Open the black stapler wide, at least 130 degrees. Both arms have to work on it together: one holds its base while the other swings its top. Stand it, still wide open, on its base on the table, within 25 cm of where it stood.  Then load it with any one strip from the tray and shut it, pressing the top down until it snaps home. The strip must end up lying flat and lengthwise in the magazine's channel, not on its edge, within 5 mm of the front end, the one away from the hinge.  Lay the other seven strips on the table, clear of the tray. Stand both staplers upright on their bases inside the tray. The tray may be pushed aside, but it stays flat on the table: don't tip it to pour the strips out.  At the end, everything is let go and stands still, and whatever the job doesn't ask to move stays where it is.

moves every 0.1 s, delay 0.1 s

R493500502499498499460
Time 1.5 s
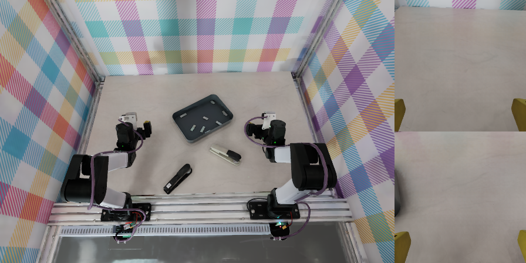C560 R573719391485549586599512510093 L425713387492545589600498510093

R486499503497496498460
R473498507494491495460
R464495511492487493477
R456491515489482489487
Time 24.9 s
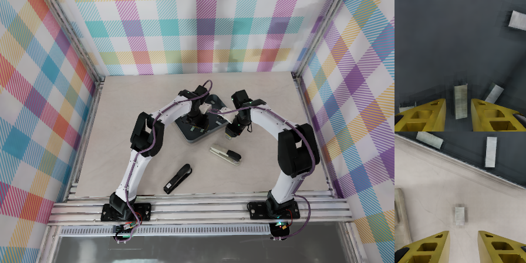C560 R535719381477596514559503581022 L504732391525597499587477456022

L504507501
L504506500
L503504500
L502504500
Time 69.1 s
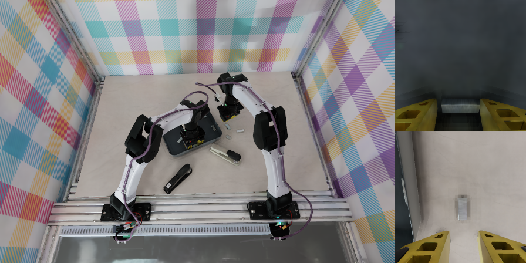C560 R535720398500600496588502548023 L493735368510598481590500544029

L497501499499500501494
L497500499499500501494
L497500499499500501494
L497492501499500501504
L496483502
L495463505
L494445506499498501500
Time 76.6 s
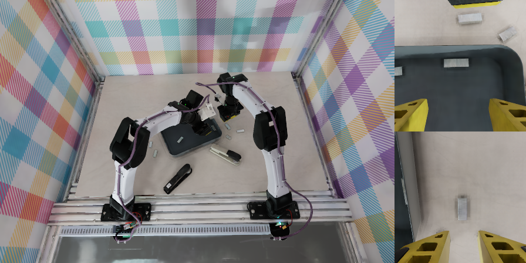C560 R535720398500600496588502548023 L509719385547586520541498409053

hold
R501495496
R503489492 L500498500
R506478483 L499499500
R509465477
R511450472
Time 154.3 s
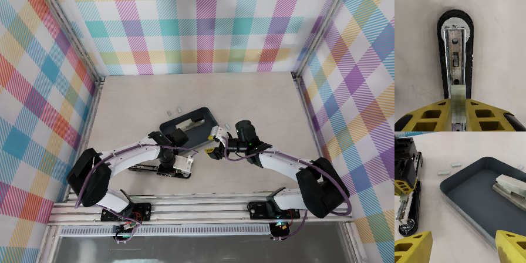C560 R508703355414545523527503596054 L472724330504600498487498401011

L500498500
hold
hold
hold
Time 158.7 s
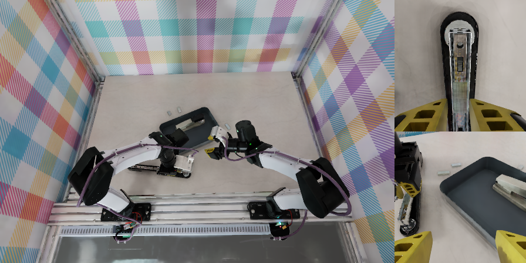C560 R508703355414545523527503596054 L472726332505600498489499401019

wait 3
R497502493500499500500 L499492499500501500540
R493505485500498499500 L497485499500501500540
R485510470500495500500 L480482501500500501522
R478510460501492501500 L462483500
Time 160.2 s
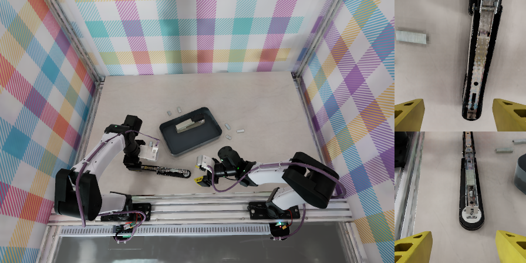C560 R494719329414552505510507599054 L433719341499600504496503400059

R492486506505501507500 L471505484495508503500
R493487504504501506500 L478505484495506502500
R494489503504501505500 L489505484494505501500
R495490502503500504500 L495505484494503500500
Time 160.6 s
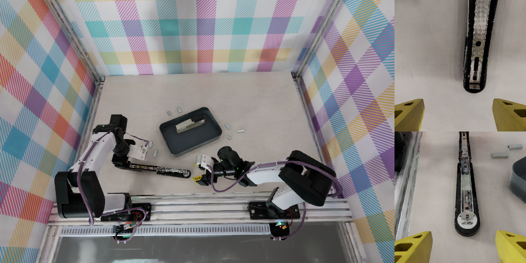C560 R493718330413549507511505599054 L423720342496600504491504400059

R496492502503500503500 L499505484494503500500
R497495501 L499505484494501500500
R498496500 L499505484494500500500
R499497500 L499505484494500500500
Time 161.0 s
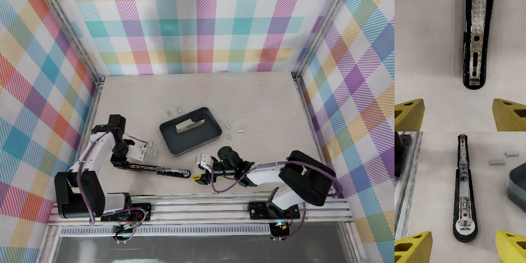C560 R492717331412547508511503599054 L423720341496600504488503401059

L499505485495500500500
L500504488496500500500
L500501493
L500499498
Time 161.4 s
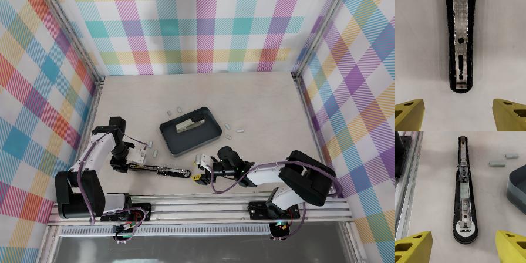C560 R492716331412546508511503599054 L423721337496600498488498401059

hold
hold
hold
hold
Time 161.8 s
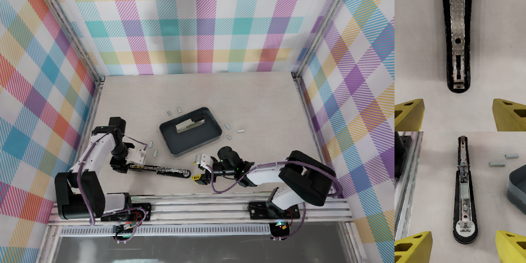C560 R492716331412546508511503599054 L423721337496600499488498401059

hold
R497505501 L500507500
R493510503 L500514500
R486520504 L500523501501499500500
R480529505500499500500 L499528507503498500500
R476526506 L499526512505498500500
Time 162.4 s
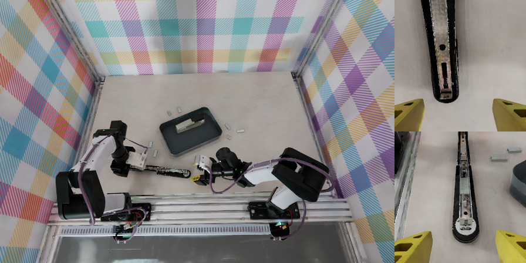C560 R491722330413549507511504599054 L423725334496600495488494401059

R473516509502500505500 L499523515505499500500
R474505510504500507500 L499517517506499500500
R477502509504500507500 L499514516505499500500
R482501507503500506500 L500510514504499500500
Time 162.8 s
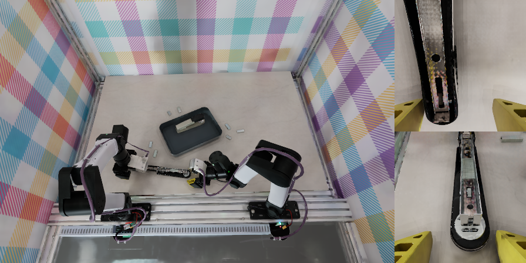C560 R486731331413550506510505599054 L422731334496600496489496401059

R485502506502500504500 L500508512504499500500
R489501505502501503500 L500506511503499500500
R492501504 L500505509
R494501503 L500504509
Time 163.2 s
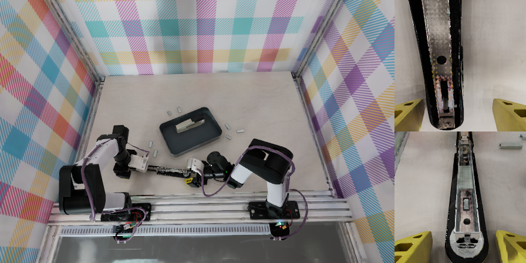C560 R483731332412548507510503599054 L422732335496600497489496401059

R494502503 L500504509
R495502502 L500503508
R495502502 L500502506
R497501501 L500501504
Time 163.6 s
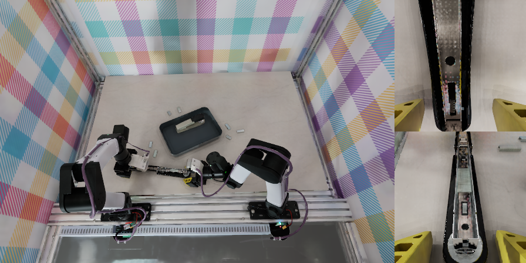C560 R482731332412547508510503599054 L422733336496600498489498401059

hold
hold
hold
hold
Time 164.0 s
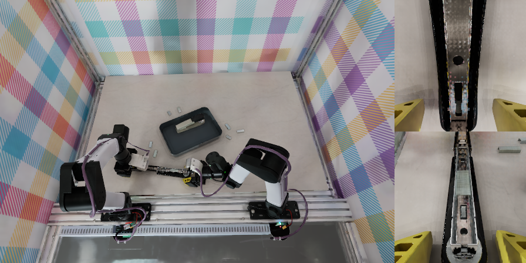C560 R482731333412546508511503599054 L422733337496600499489499401059

R501501499499499500469 L501500499500500500461
R501501499499499500469 L500500499500500500461
R501501499499499500484 L500499499500500500480
R501501499500499500489 L501499499500501500495
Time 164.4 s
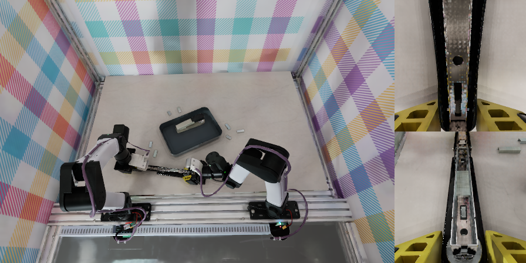C560 R482731333412546508511503599035 L422733337496600499490499401027

R501501499499499500489 L501499499500501500495
R501501499500499500489 L500499499500500500495
L500494499500500500505
L501488499
L502478499
L503469499
L507459500
R501502498 L511454499
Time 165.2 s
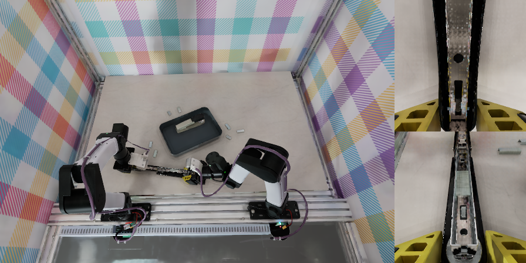C560 R481731333411545508511503599035 L422729337495600499490499400027

R501503498 L517453497
R501503498 L522454495499500497500
R501502497 L527456493499500496500
R500501497 L531458492499499495500
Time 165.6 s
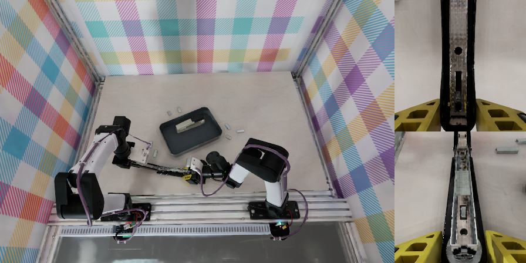C560 R482731333411545509511503599035 L425718338492600500490499401027

R500501497 L536461491499499495500
R500501497 L540464490499499494500
R500501497 L544469490499499493500
R500501497 L547473490498499491500
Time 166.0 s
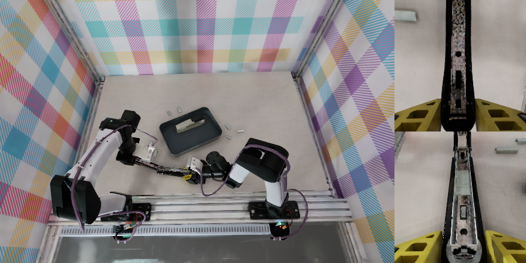C560 R482731333411545509511503599035 L433707337487599501489499401027

R500501497 L551478490498498490500
R500501497 L554482492498498490500
R500501497 L556488493498498490500
R500501498 L557492494497498490500
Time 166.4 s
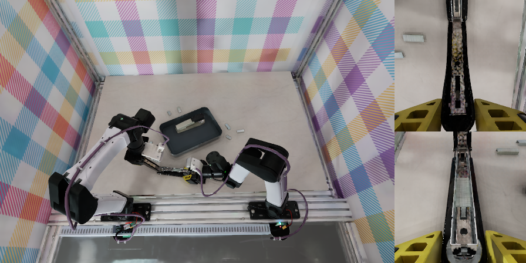C560 R482731333411545509510501599035 L442701335487599501488500401027

R500501498 L558498494497498489500
R500501498497501499490 L559503494497498489500
R500501498 L557508495497498489500
R501501498 L555512495497499490500
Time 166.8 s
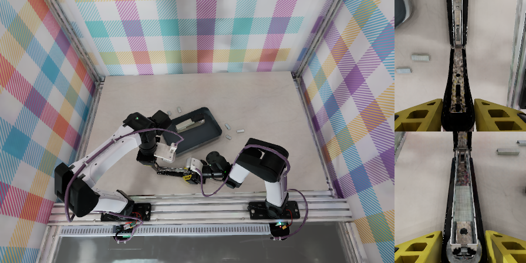C560 R482731333411545508510501600035 L454699333487599502489501401027

R501501498 L548515496496499490500
R501501498 L542516497496499491500
L531514498495499492500
L521512499496499494500
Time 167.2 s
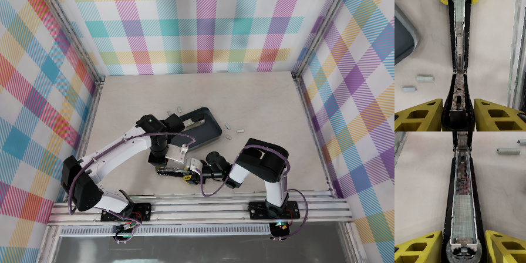C560 R482731333411545508510502599035 L465700332491600502489501401027

L514509500497499496500
L510508500497499497500
L508507500498499498500
L507507500
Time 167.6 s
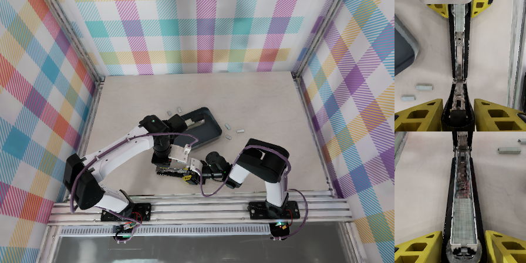C560 R482731333411546508511503599035 L467701332494600501489500401027

L506506500
R501501501 L504506500
L502505500
L501504500
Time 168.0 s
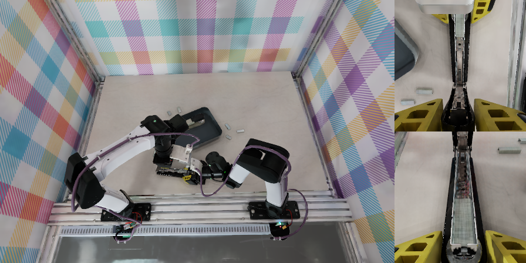C560 R482731333411546508511504599035 L469702332496600500489499401027

R501502501 L500504500
L499503500
L498503500
L497502500
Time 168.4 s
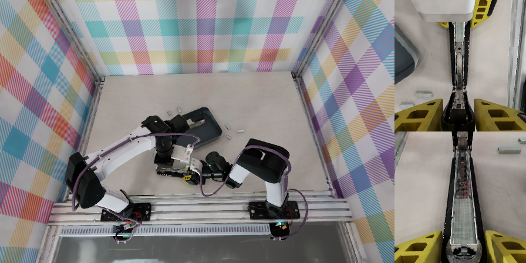C560 R482731333411546508511504599035 L470702332497600499489499401027

L496502500
L496501500
L496501501
L496501501
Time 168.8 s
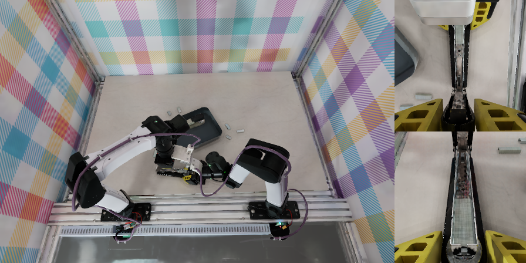C560 R482731333412546508511504599035 L471703332498600499490499401027

L496501501
R501501500501500500520 L496501501
R501501500501500500520 L496501500
R501500501500500500514 L496501500
R501500504 L495500500
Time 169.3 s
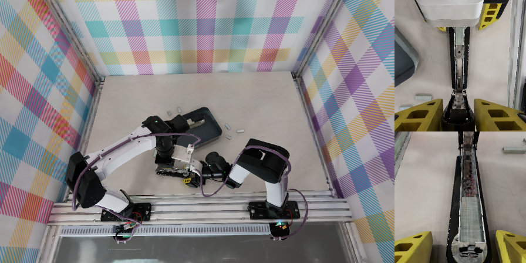C560 R482731332412546506508503600054 L471703332498600499490499401027

R506493503 L496499500
R511486502 L496499499
R523470500 L496498499
R530455501 L496498499
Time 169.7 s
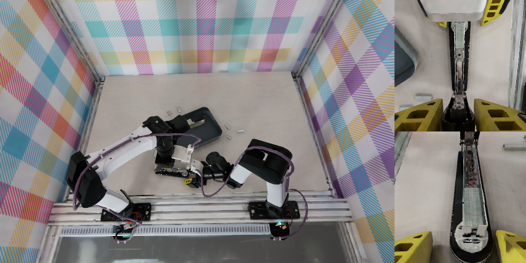C560 R484731331413549506509504600054 L471704332497600499490499401027

R539445515502507504500 L497497499
R544445526503511505500 L497497499
R550462537501517503500 L503500498
R551476543500520501500 L508503498
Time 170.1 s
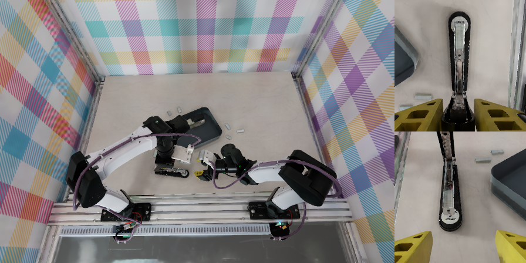C560 R500714339413546519523503597054 L470704332497600499490499401027

R549484545499522500500 L517510497
R547483546500523501500 L525516497
R545478548503523502500 L531523497
R544473551505524503500 L535527498500498497500
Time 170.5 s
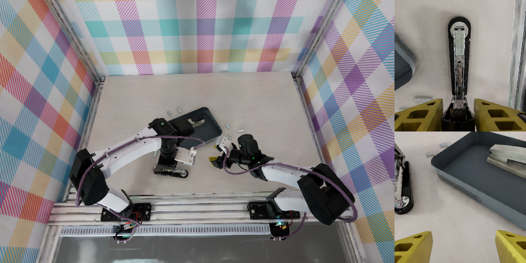C560 R515713351421550536544506589054 L473707331493600500488499401027

R541469552506522503500 L534530498500498496500
R537464553508520504500 L532532499500498496500
R530460550510516504500 L529531500501498495500
R526462545510513504500 L527530501501498494500
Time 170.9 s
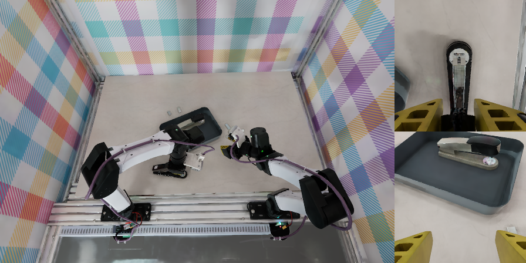C560 R530712364432553551563507577054 L480716330490600498488497401027

R519468537509509503500 L524526501502498494500
R514473531508506503500 L523527501501498494500
R506476522507503503500 L521525501501498494500
R501476517508501503500 L519521502501499494500
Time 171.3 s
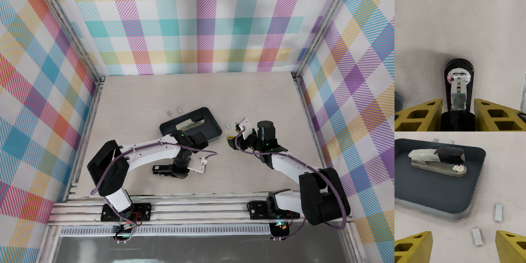C560 R537709372438552558571507570054 L482724330490599499489498401027

R498475514509500503500 L518515502501499493500
R498474514509500503500 L519510502501499492500
R498474515509500503500 L519509502501500493500
R498474515509500503500 L518508502501500493500
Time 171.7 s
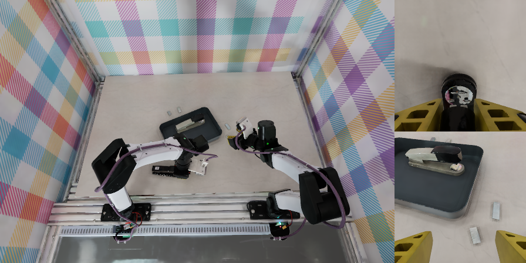C560 R538709372438552558572507570054 L482729330489599499490498401027

R498477513509500503500 L516508501500500494500
R498483509507500502500 L517508501500500494500
R499489506505500502500 L517508501500500494500
R499491504504500501500 L517508501500500494500
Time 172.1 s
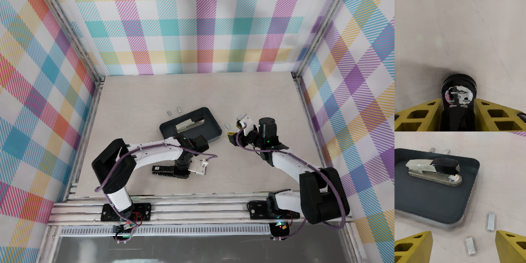C560 R537705374437549561571505570054 L482729330489599499490498401027

R499494503503500501500 L517508501500500494500
R500496502 L516508500500500494500
R500498501 L517508500500500494500
L516508500500500494500
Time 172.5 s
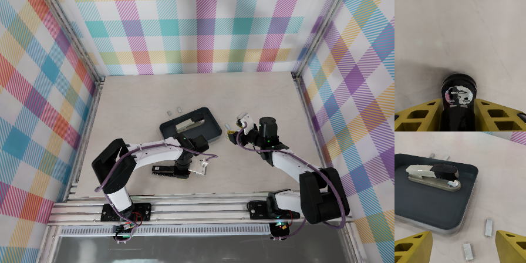C560 R537703375437546562571503570054 L482729330489599499490498401027

L516508501500500494500
L516508501500500494500
L516508501500500494500
L516508501500500494500
L516507501500500494500
L516507501500501494500
L516508501500501494500
L508503500500500494490
L500499500500500494490
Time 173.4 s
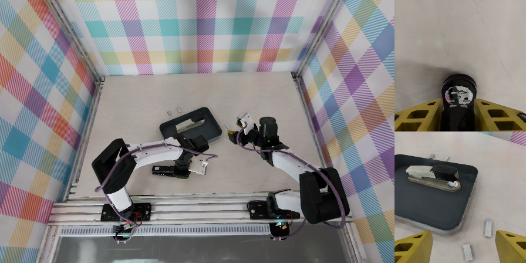C560 R537703375437546562571503570054 L482729330489599499490498400027

L500495500500501494490
L502489499500501494490
L503483500500501495490
L504477500500501495490
